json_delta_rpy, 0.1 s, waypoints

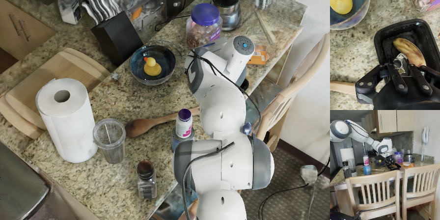R 738 -221 45, 39 9 -92, 24 -97 0, 30. Camera -87 154 1124, 56 -13 -82, -23 -97 0

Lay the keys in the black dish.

{"arm": {"position": {"x": -1.1, "y": -0.9, "z": -1.9}, "rotation": {"roll": 0.1, "pitch": 0.4, "yaw": 0.4}, "grip": 0.42}}
